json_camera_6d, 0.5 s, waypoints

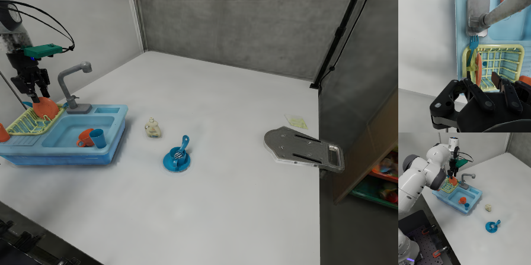R -593 -131 746, 4 86 50, 0 51 -86, 52. Camera 564, 1 -74 -67
{"arm": {"position": [-0.593, -0.131, 0.746], "rotation": [0.999, -0.038, -0.023, 0.000, 0.505, -0.863], "gripper": 0.052}}

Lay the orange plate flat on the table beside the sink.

{"arm": {"position": [-0.594, -0.132, 0.743], "rotation": [0.999, -0.027, -0.032, -0.014, 0.505, -0.863], "gripper": 0.052}}
